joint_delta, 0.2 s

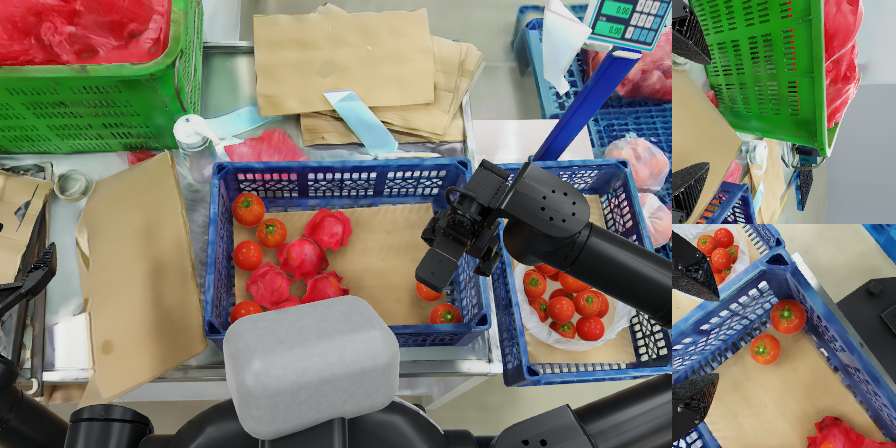R joints -86 -71 83 -131 4 4 94, 346 -245 426, -1 -6 -100, 57 82 -5, 72. L joints 0 10 60 -137 -10 57 -88, 377 455 509, 90 -34 -26, -35 -94 1, 92. Camera 12 -26 1397, 38 -1 -92, -2 -100 1

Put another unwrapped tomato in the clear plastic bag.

R527534526494538537476501
